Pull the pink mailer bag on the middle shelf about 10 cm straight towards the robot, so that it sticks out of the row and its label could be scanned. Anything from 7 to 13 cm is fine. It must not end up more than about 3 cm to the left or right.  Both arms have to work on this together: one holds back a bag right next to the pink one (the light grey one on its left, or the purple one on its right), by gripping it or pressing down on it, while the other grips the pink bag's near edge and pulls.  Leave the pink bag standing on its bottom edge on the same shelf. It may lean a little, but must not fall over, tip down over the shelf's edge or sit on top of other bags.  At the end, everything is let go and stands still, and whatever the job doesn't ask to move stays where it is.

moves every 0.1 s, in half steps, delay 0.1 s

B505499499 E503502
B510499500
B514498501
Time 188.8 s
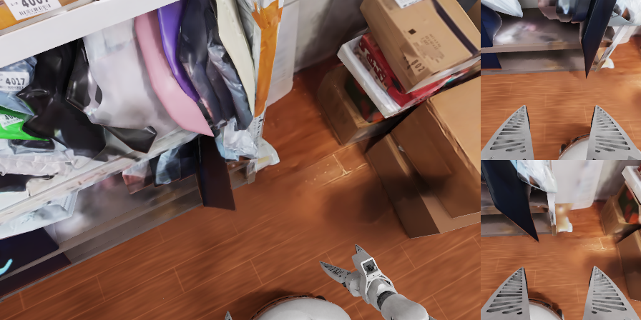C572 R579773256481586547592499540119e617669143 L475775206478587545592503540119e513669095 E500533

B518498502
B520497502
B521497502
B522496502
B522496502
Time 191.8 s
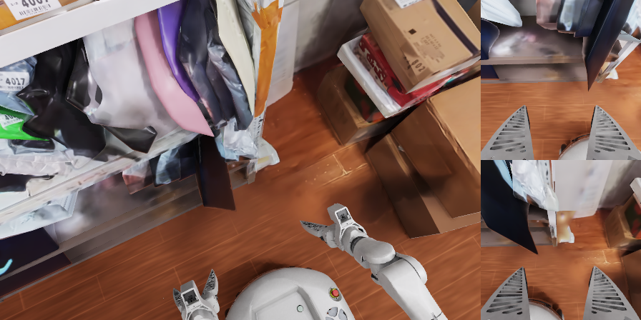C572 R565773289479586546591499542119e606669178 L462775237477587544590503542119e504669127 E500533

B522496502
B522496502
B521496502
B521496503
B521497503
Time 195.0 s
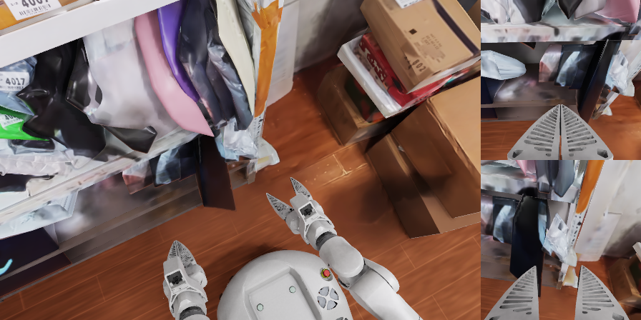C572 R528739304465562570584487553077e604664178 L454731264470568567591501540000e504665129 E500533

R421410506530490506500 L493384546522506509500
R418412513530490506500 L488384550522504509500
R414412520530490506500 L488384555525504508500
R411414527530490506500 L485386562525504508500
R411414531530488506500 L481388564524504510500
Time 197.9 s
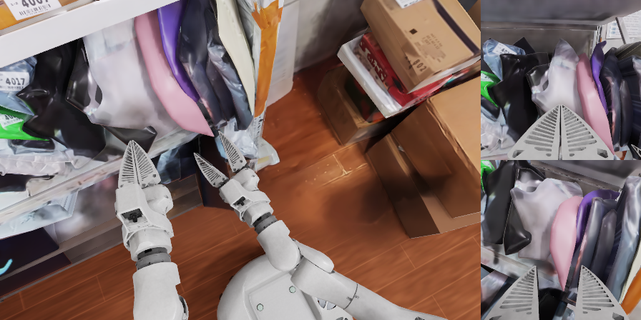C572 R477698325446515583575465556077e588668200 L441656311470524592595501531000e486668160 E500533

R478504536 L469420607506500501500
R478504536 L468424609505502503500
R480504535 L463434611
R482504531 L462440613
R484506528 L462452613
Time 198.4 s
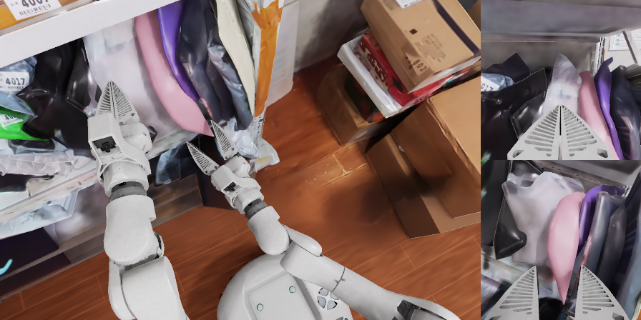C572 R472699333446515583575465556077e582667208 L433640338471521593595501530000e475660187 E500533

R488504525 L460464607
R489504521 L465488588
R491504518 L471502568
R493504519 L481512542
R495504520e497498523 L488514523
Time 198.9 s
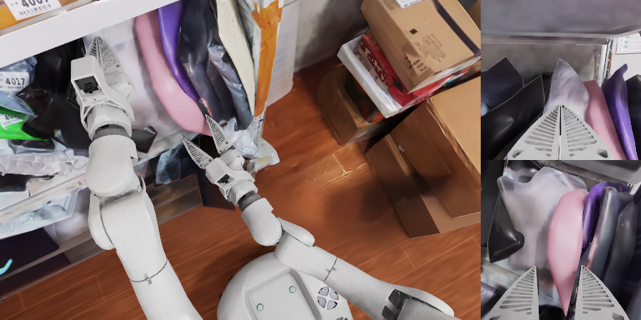C572 R468700338445515582575465556077e578665213 L426637359471520593595500530000e469648203 E500533

R495502520e496498525 L494516513
R495502520 L496516509
R494504517 L497516505
R493504514 L498518504
R495502511 L499516502
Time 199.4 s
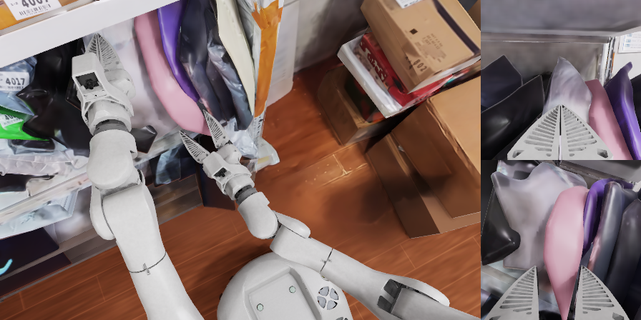C572 R467701342445515582575465556077e576664217 L424639363470519594595500530000e469647205 E500533

R499502506 L500516500
R503502504 L501514498
R504504502 L501514498
R504504502 L501514498
R503502504 L501512498
L501512498
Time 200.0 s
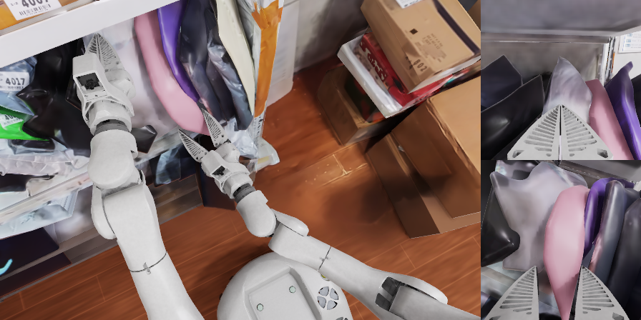C572 R466701342445515582575466556077e575664218 L424640363470519594595501530000e469647205 E500533

L501512498
L501512498
L501510498
L500510500
L500510500
L501510498
L501510498
L500510500
L500510500
R500502500500500500494 L501510498
R500502500500500500494 L501510498
R500500500500500500488 L500510500
R500500500500500500488 L500510500
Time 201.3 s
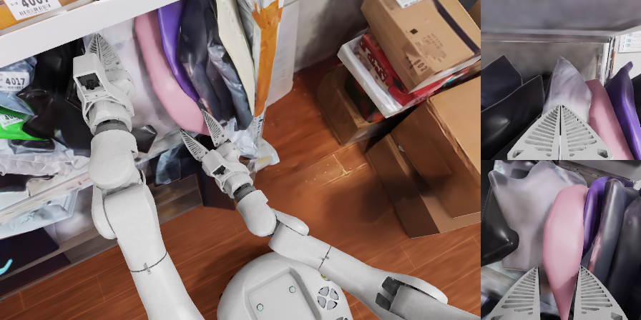C572 R466701343446515583575466556069e575664218 L424640363470519594595501530000e469647205 E500533

R499500497500500500488 L501510498
R499500497500500500488 L501510498
R499500497500500500488 L500510500
R498500499500500500488 L500510500
R498500499500500500494 L500510500
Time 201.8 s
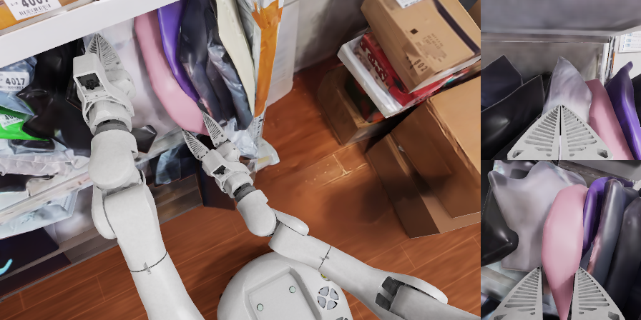C572 R466701343446515583576466556059e575664218 L424640363470519594595501530000e469647205 E500533

R501502498500500500494 L500510500
R504502493500500500494 L501510498
R507500486500500500504 L501510498
R515502470 L500510500
R521502459 L500510500
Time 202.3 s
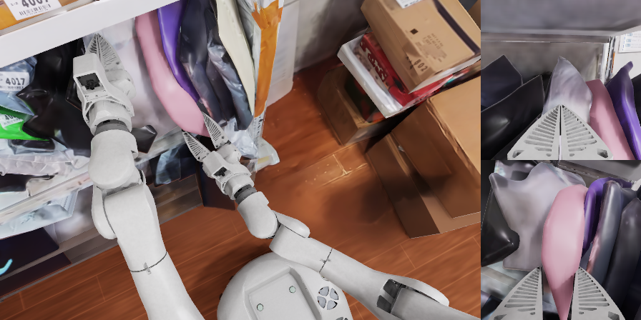C572 R467701341446515583576467556059e577664216 L424640363470519594595501530000e469647205 E500533

R524504452 L500510500
R526506448 L501510498
R526506448 L501510498
R528506449 L500510500
R529506452 L500510500
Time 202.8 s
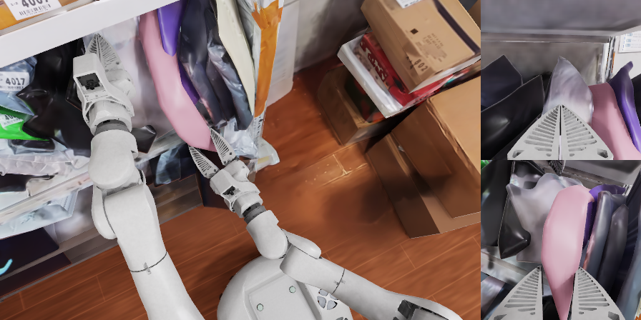C572 R472700329446515583576467556059e584667207 L424640363470519594595501530000e469647205 E500533

R528506453 L500510500
R520506465 L500510500
R514504476 L500510500
R508502488 L501510498
R504502496 L501510498
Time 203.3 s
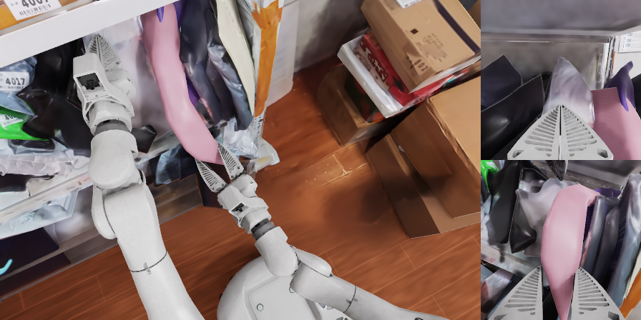C572 R477701321446515583576467556059e590668200 L424640363470519594595501530000e469647205 E500533

L500510500
L500510500
L500510500
L500510500
L500510500
L501510498
L501510498
L500510500
L500510500
L498510499
L498510499
L500510500
L501510498
R500502500500500500537 L500502496
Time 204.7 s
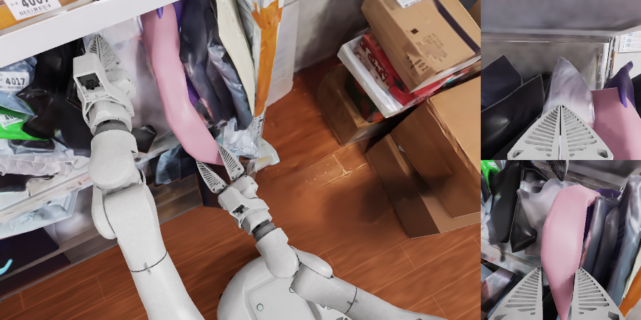C572 R477701320446515583576466556059e591668199 L424640363470519594595501530000e469647204 E500533

R500502500500500500537 L501494494
R499502497500498500523 L508484479
L513474464
R503500490 L518474442
R505498485 L520480425
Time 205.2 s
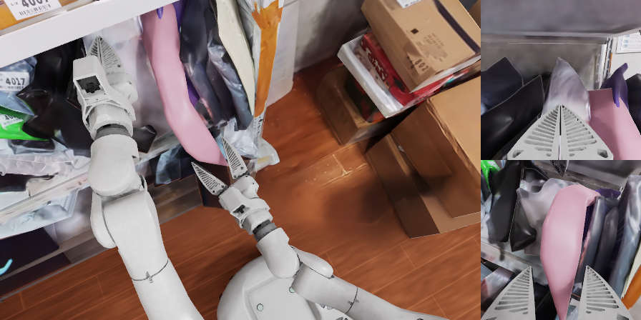C572 R478701320446515583576466556094e592668199 L427637358471520593595501530000e470649202 E500533

R519496467 L525492410
R529494452 L529496405
R539496439 L531504402
R546496436 L529506401
R545498437 L529510402
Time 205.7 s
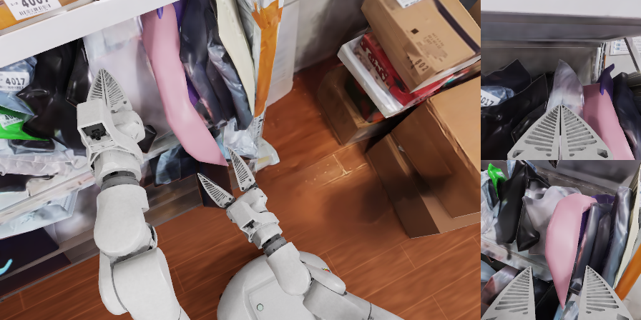C572 R484698310445514582576466556094e599668191 L433634335470520593595501531000e474659188 E500533

R540500442 L528510404
R528502458 L526508417
R519502471 L523508427
R511502487 L516506450
R504504496 L510504467
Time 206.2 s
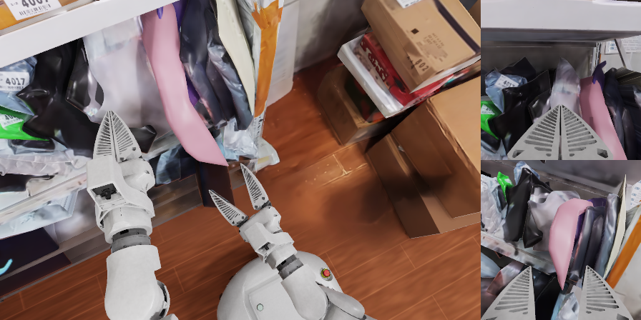C572 R490697300445515582575466556094e607666183 L439636315470520593595501531000e479665173 E500533

L505500485
L503498495
L503496499
L503494499
L503494499
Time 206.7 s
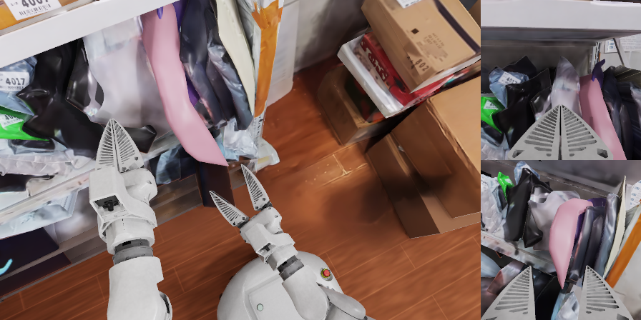C572 R491697300445515582575466556094e607666182 L439637312470520593595501531000e480666170 E500533

hold
hold
hold
hold
hold
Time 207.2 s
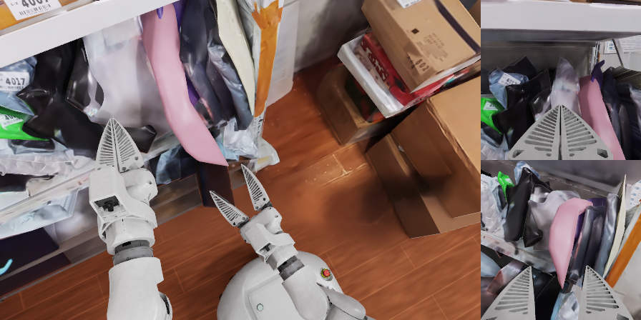C572 R491697300445515582575466556094e607666182 L440636312470520593595501530000e480666170 E500533

hold
hold
hold
hold
hold
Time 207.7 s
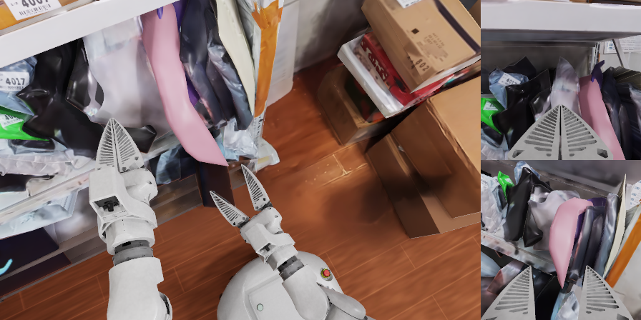C572 R491697300445515582575466556094e607666182 L440636312470520593595501530000e480666170 E500533

hold
hold
hold
hold
hold
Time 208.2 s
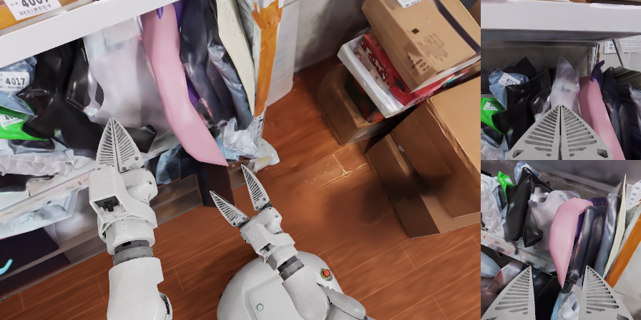C572 R491697300445515582575466556094e607666182 L440636312470520593595501530000e480666170 E500533

done
